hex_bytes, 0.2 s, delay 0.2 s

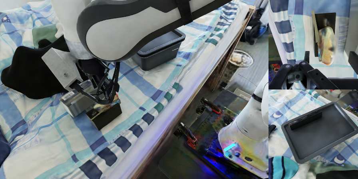R -116 417 341, 0 100 0, -63 0 77, 72. Camera 563, -3 76 64, 100 3 0

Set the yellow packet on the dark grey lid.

7F57F797C800800800303
